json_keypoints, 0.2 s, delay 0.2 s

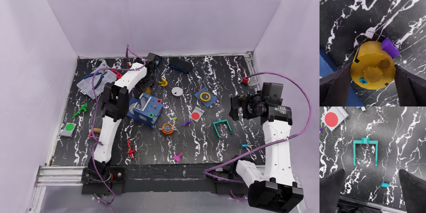R 230 -316 205, 63 16 -76, 24 -97 0, 85. L 471 125 39, 29 25 -92, 64 -77 -1, 60. Camera -178 29 962, 50 1 -87, -1 -100 -1
{"right": {"points": [154.8, -335.5, 297.1, 217.1, -265.4, 205.7, 242.6, -367.3, 205.2]}, "left": {"points": [435.6, 94.8, 149.3, 496.3, 94.1, 38.3, 445.2, 155.8, 38.9]}}

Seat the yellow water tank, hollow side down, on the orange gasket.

{"right": {"points": [154.8, -335.5, 297.1, 217.0, -265.1, 205.7, 242.7, -367.5, 205.2]}, "left": {"points": [434.8, 95.4, 178.2, 482.1, 109.7, 67.1, 457.3, 139.7, 67.2]}}
